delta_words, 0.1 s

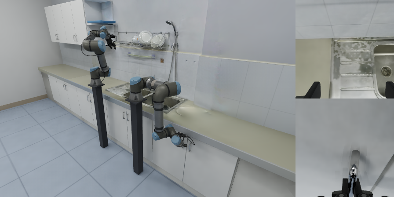R 350 1077 1317, 38 67 64, 86 0 -51, 10. L -484 259 2377, 32 88 36, 75 0 -67, 87. Camera 1600, 0 39 92, 100 0 0

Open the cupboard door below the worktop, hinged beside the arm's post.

R left 9 near 8 cw 2 close 10
